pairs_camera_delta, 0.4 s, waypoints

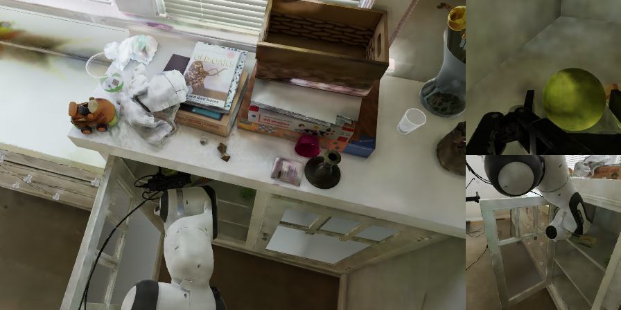R -249 45 1197, -23 -65 72, 97 -19 14, 80. Camera 1112, 0 -46 -89

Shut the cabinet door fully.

position x=+9 y=+32 z=-78 rotation rx=-2.5 ry=+1.1 rz=-3.5 grip=-45
